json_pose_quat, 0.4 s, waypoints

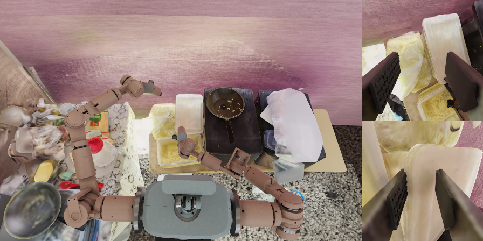R 552 44 156, 75 9 -65, 65 4 76, 28. L 667 195 433, 40 -30 -86, -26 -94 21, 50. Camera -94 19 1506, 48 2 -88, 3 -100 0
{"right": {"position": [0.552, 0.044, 0.156], "rotation": [0.273, 0.615, 0.669, 0.316], "gripper": 0.028}, "left": {"position": [0.667, 0.195, 0.433], "rotation": [0.133, 0.960, -0.102, 0.224], "gripper": 0.050}}

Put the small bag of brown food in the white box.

{"right": {"position": [0.537, 0.044, 0.171], "rotation": [0.267, 0.619, 0.669, 0.312], "gripper": 0.034}, "left": {"rotation": [0.133, 0.960, -0.100, 0.226]}}
